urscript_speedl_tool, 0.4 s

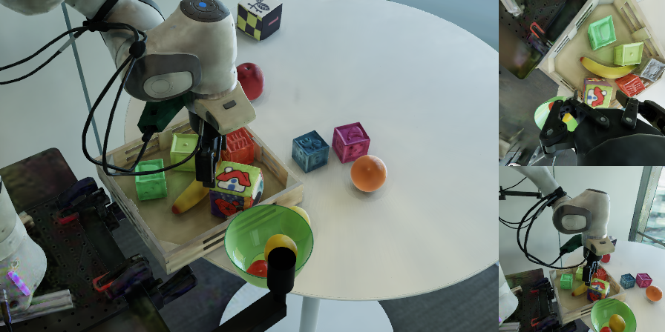R -62 907 802, 0 100 1, 19 -1 98, 88. Camera 1027, 0 75 66, 100 0 0

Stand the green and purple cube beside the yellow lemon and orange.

speedl(in_tool([-0.029, -0.001, 0.000, 0.00, 0.00, 0.05]), a=5)
rq_move(0)
